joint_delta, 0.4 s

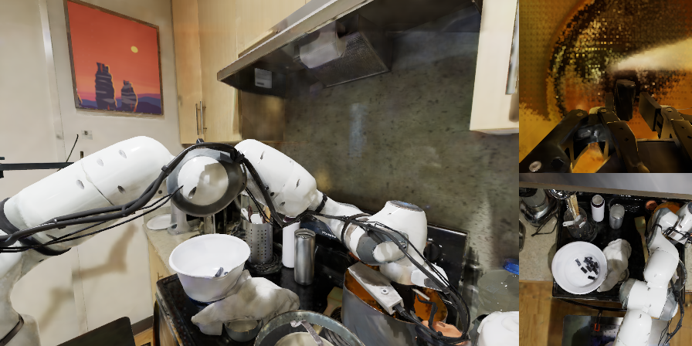R joints -14 59 -16 -66 19 126 -6, 707 -320 23, 2 -2 -100, 48 88 0, 27. Camera 134 -459 502, 64 76 -13, 76 -65 -1

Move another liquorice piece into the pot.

R522396477451491460503499
